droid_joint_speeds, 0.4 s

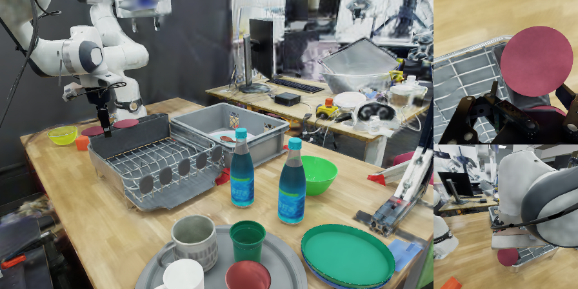R joints 32 36 15 -102 -12 137 66, 455 474 146, -1 1 -100, 23 97 1, 87. Camera 236 -520 515, 51 75 -42, 81 -58 -6

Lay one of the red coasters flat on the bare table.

[0.00, 0.00, 0.00, 0.00, 0.00, 0.00, 0.00, 0.01]
